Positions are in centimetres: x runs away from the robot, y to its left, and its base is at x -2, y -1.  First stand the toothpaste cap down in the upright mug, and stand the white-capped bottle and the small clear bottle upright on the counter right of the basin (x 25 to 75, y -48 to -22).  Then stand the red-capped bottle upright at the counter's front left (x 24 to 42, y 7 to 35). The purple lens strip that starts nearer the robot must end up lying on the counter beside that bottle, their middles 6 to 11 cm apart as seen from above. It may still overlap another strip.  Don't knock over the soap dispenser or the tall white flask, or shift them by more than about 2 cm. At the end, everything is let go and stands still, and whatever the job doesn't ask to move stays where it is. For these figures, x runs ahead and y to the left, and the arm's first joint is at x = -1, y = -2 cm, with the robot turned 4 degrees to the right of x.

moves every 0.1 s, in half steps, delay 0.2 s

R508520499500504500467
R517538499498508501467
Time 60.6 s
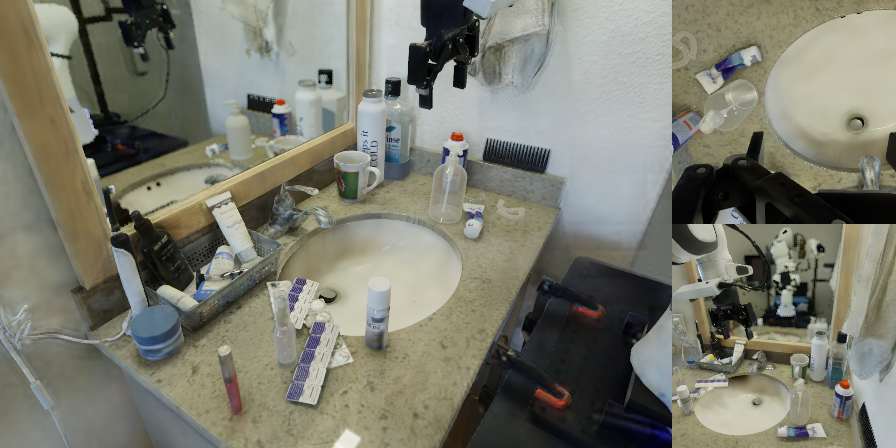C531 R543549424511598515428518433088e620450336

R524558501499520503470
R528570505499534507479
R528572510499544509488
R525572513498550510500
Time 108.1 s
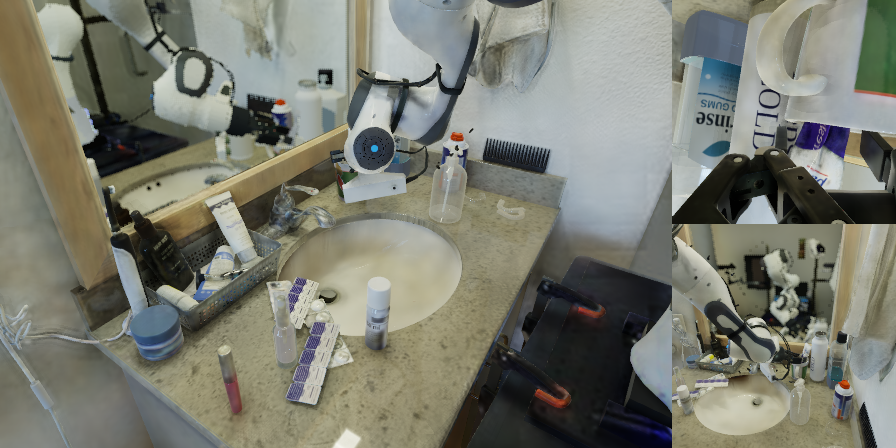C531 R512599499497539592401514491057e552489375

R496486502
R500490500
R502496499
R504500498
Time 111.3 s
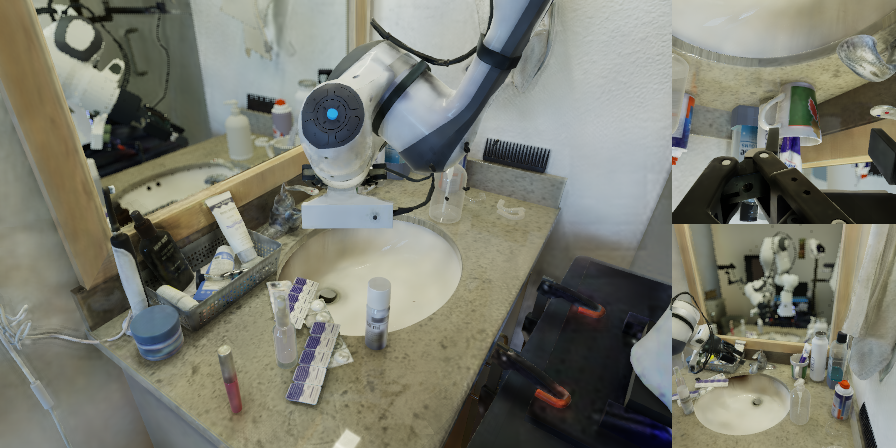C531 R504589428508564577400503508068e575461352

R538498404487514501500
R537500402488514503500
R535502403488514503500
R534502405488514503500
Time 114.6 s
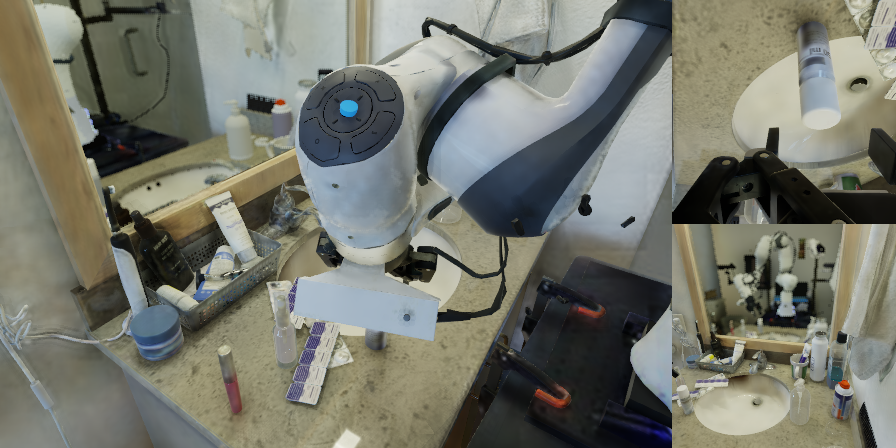C531 R514593366515581556404500527068e588454341

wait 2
R496520506
R495540513
R494562518
R490578524
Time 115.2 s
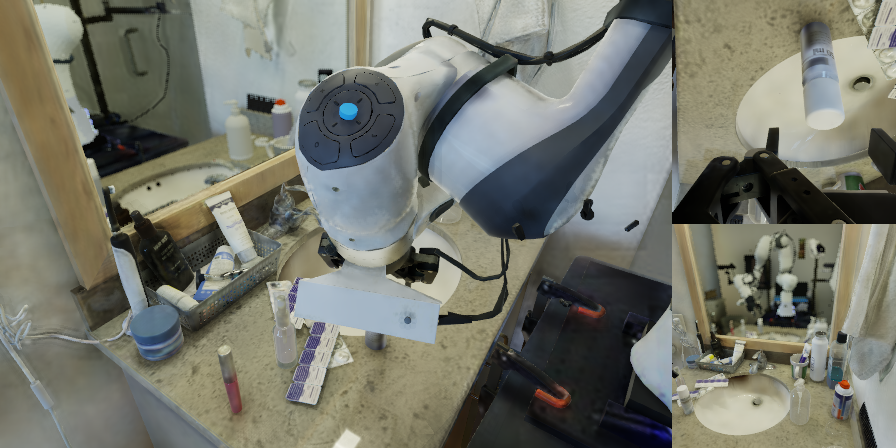C531 R515593366516581556404500528068e587455340

R487590527
R485592530
R485590530
R483586531
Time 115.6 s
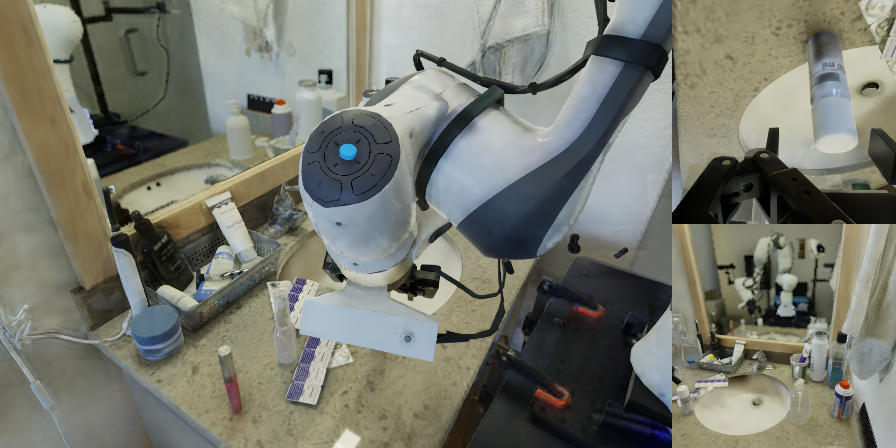C531 R516602367517581556404501529068e581457340

R483574527
R481566523
R482552518497496503500
R483542516497496503500
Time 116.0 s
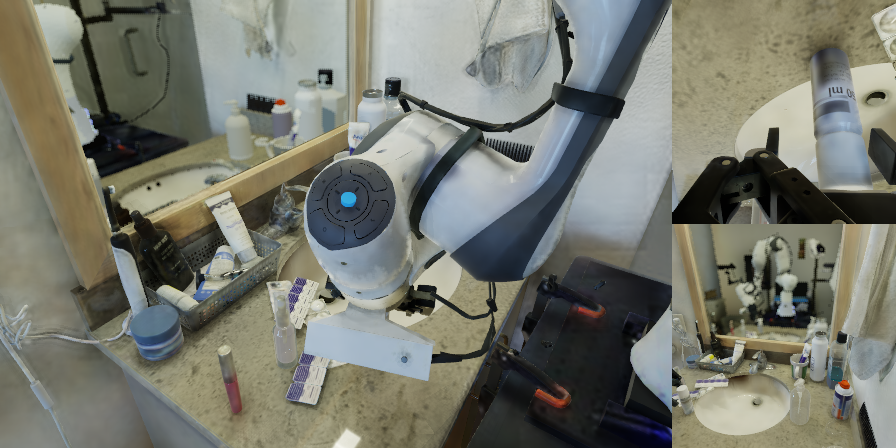C531 R517611370518580557404501529068e574460340

R482532514498496505500
R484524513498496505500
R483522511497494503500
R485520511497494503500
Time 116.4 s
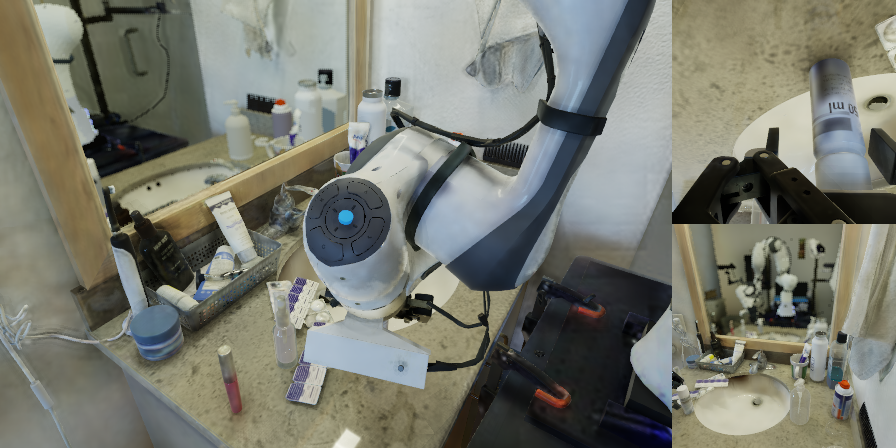C531 R516614371518580557404500529068e571462340

R485522511497494503460
R489520511497496503460
R494516507498498501460
R497508503500500500460
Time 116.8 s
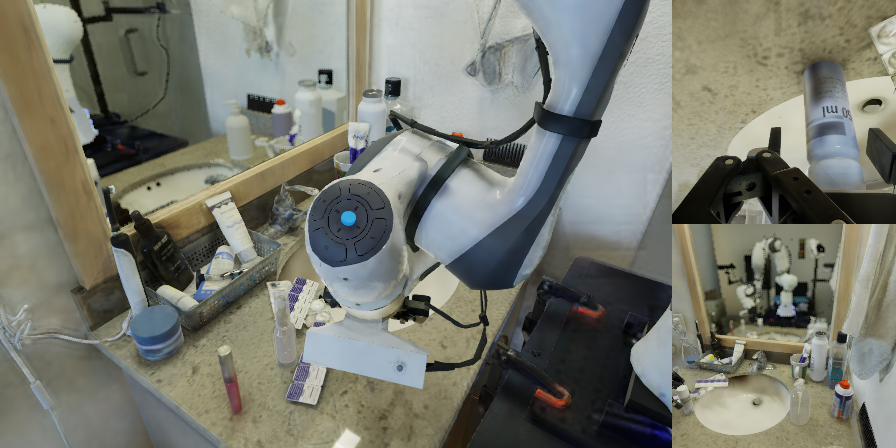C531 R515615371516581556404500528061e570463340

R497502499500500500460
R497498499500500500462
R499498498500500500464
R501498497500500500464
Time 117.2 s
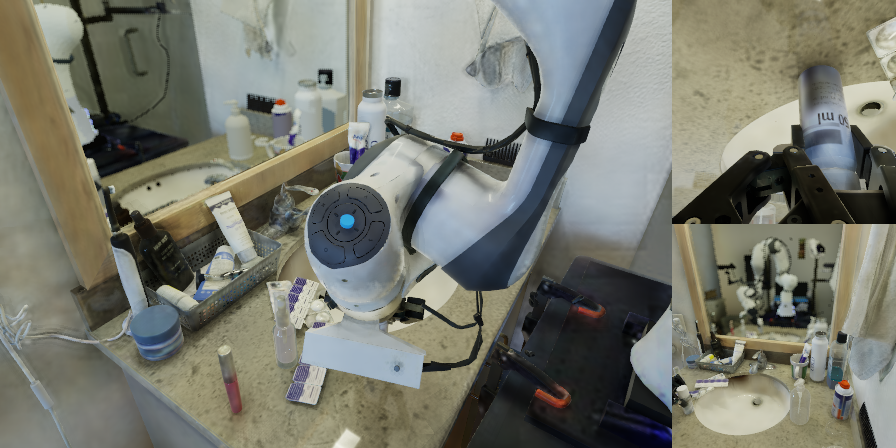C531 R514617372515581556404499527036e568464341

R501484497500500500464
R502470499
R506454504
R512438508
R516444508
R523454508
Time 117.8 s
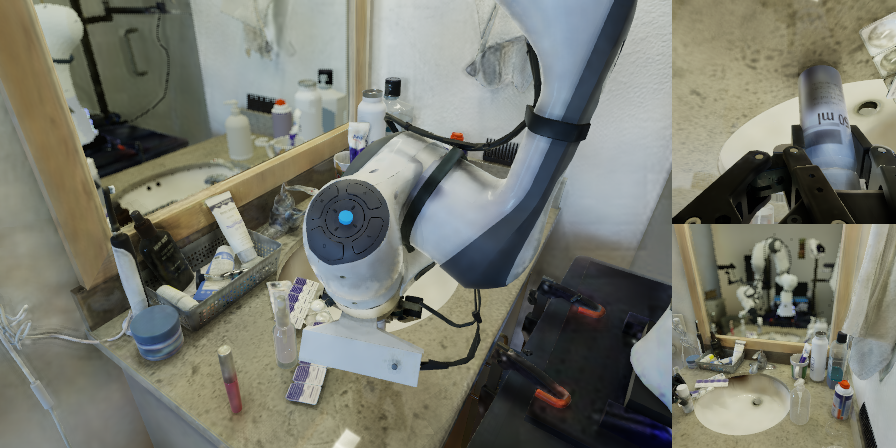C531 R513615372514582556404498527036e569463341

R528466504500500494490
R529474503500500494490
R527478502499500492490
R522482500500500494490
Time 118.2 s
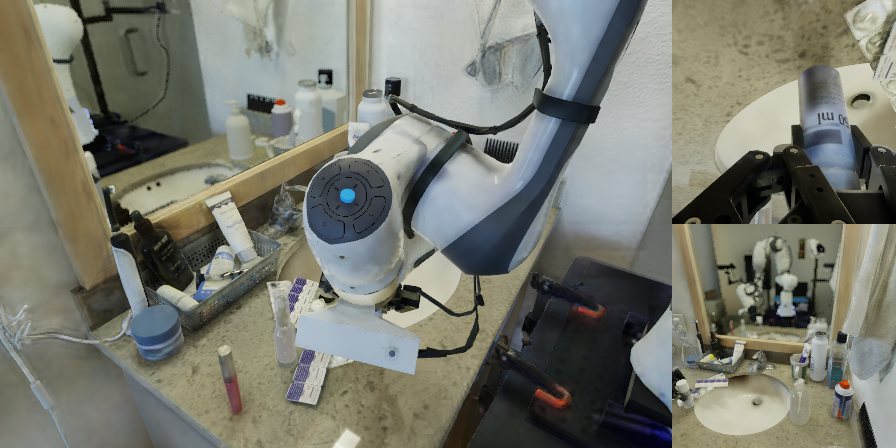C531 R512611373513582556404497527036e572461341

R514486498
R507492497
R503498497
hold
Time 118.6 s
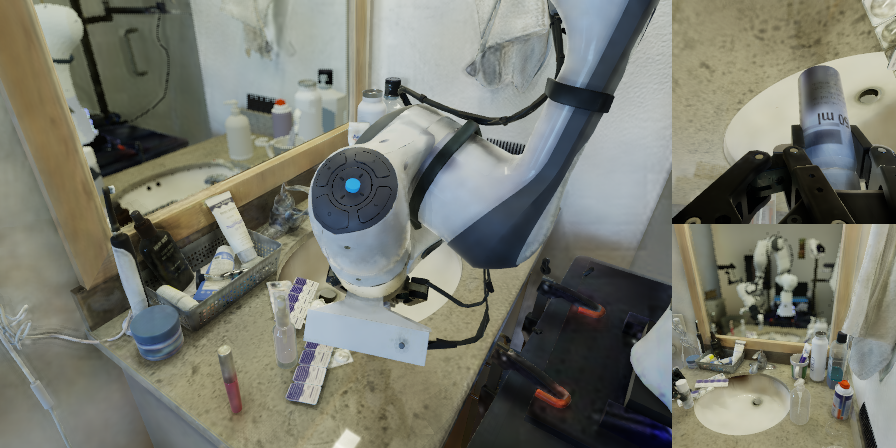C531 R515609373515581556404499527036e575460341

R497502497
R497504499
R497504499
R496504502
R496504502
R496502502
R496502502
R496502502
R496504502
R496502502
R496504502
R496502502
R496502502
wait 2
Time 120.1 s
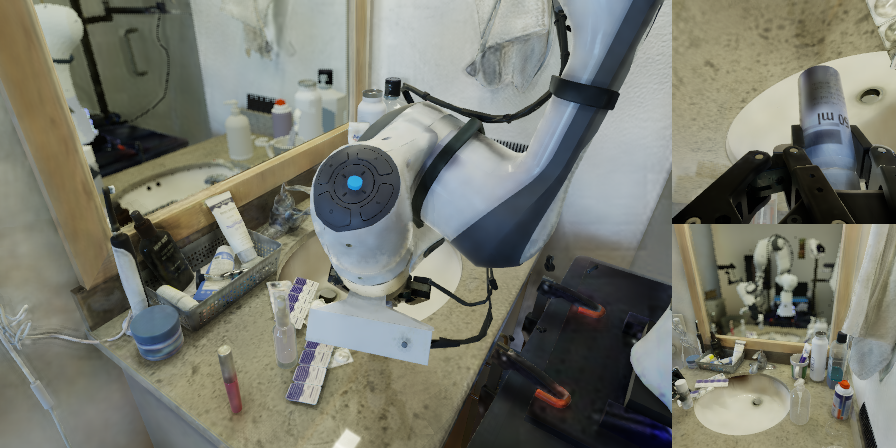C531 R516608373516581556404500527036e576459341

hold
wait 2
R516490517
R533478536
R551474555498502501490
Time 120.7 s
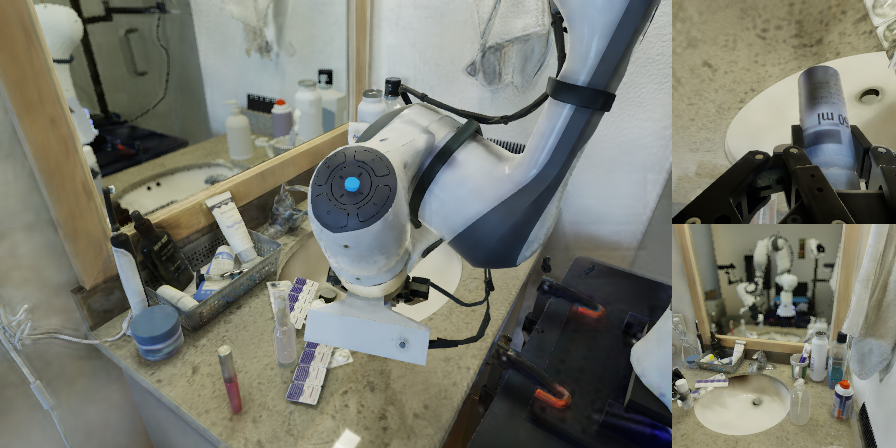C531 R515609374516581556404500527036e576459342

R563470569498502501490
R572470574499504503490
R575474571497506503490
R575478564495510504490
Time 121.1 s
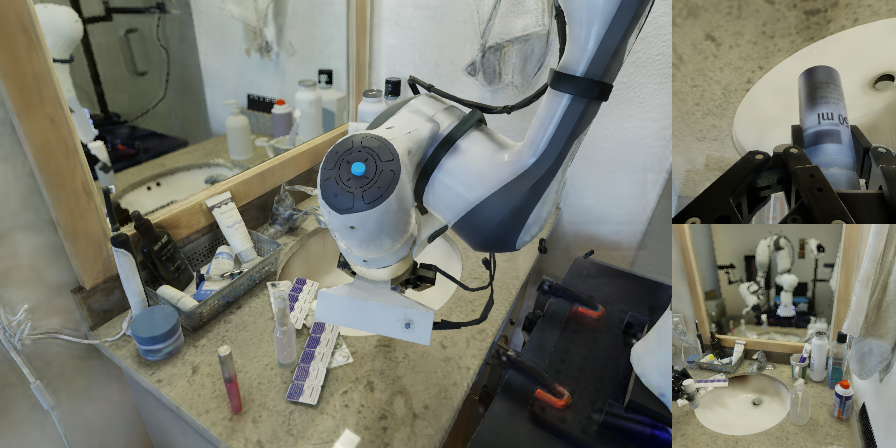C531 R522607383520580557405501532036e578458345

R571482561495514504490
R569486560493516505490
R567488561494516507490
R567488563494516507490
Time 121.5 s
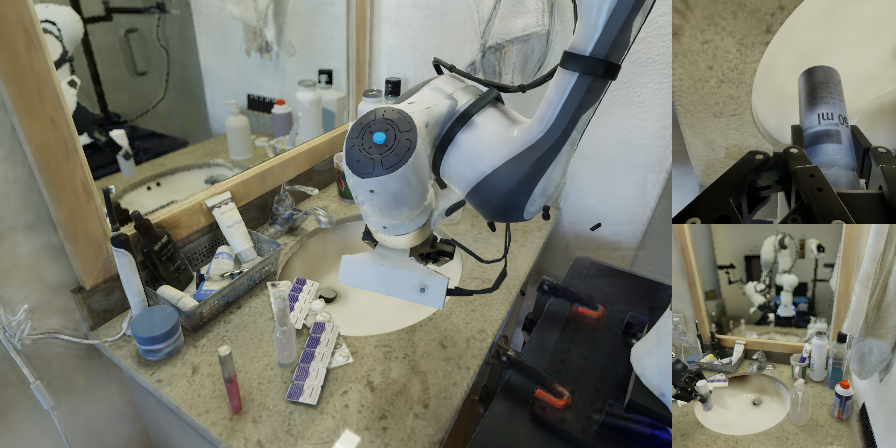C531 R532605395526579555409501542036e584456348

R567488561494516507490
R564490560494516507490
R563490558494516507490
R561494559494516507490
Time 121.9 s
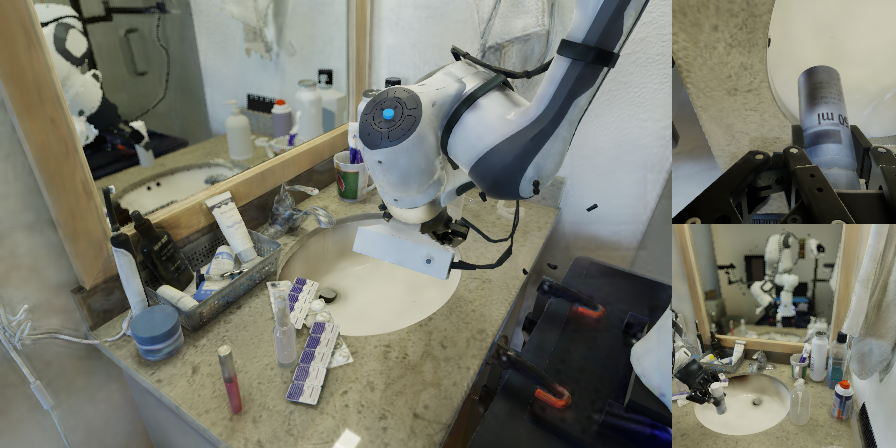C531 R542603406533579551416501554036e587455352

R561498559494516507490
R560504560495516509490
R559508562495516509490
R559512562495516509490
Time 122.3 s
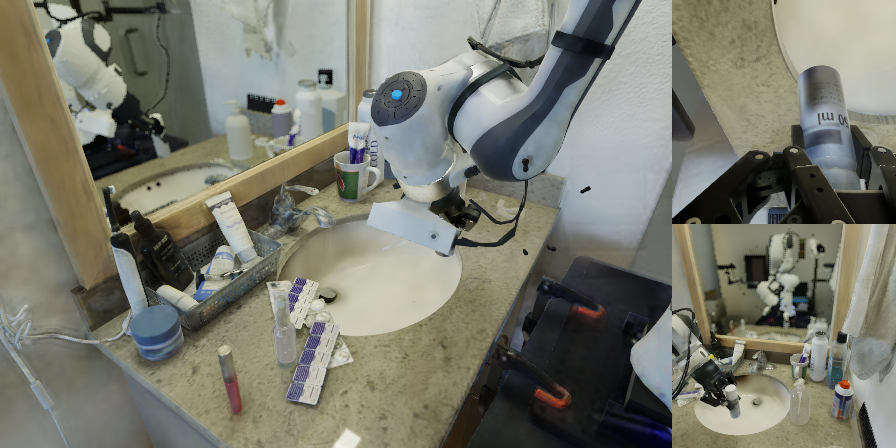C531 R551603415539579547422501563036e589455355

R557516563496516506490
R554522566496516506490
R551526570498514505490
R548532573498512505490
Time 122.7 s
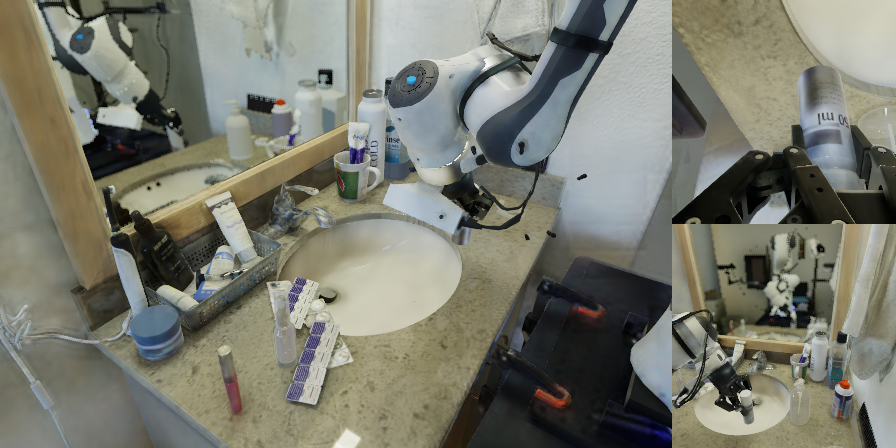C531 R562603426543581540432500573036e590455359

R545532570497508503490
R531528554
R524530546499500503490
R518530538
